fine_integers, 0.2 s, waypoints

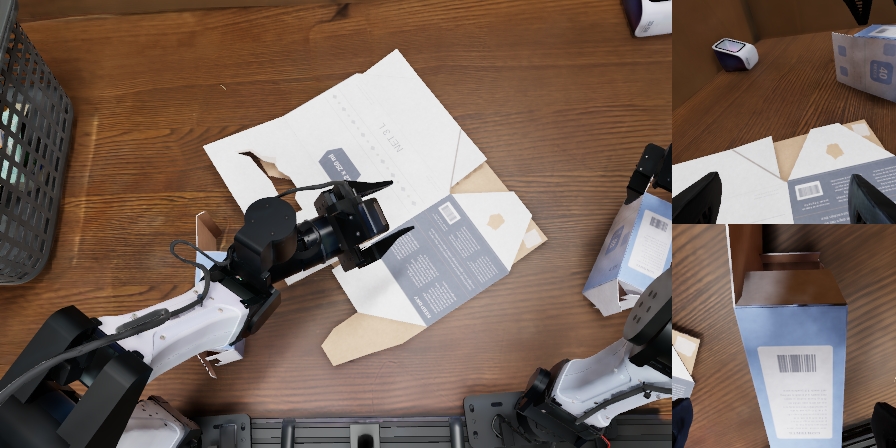R 235 -423 157, -9 8 -99, -59 -80 -2, 88. L 272 -76 170, 38 -91 -19, -91 -33 -24, 60. Camera 9 -30 870, 33 4 -94, -7 -99 -7
23475,-42314,15695,-29299,9635,1672,8765,27162,-7554,17014,15611,-13503,15262,5977

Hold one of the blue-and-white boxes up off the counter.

21781,-41810,16702,-29841,8842,925,8800,27163,-7553,17015,15613,-13502,15263,5970
